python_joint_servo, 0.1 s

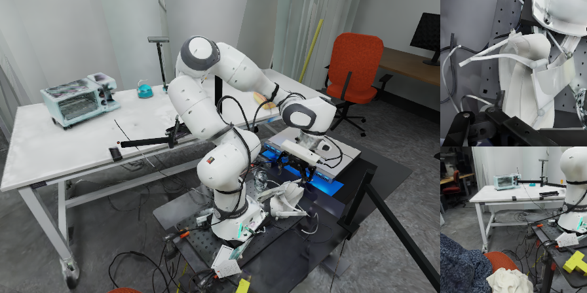R joints 103 -48 72 -158 43 109 -59, -55 -267 176, 5 31 -95, 97 20 11, 87. Camera -478 425 890, 64 -51 -58, -62 -78 0
arm.servo_j([1.791, -0.831, 1.256, -2.764, 0.757, 1.897, -1.027])
arm.gripper.move(0.087)

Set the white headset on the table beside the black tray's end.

arm.servo_j([1.737, -0.781, 1.416, -2.816, 0.861, 2.036, -1.016])
arm.gripper.move(0.088)
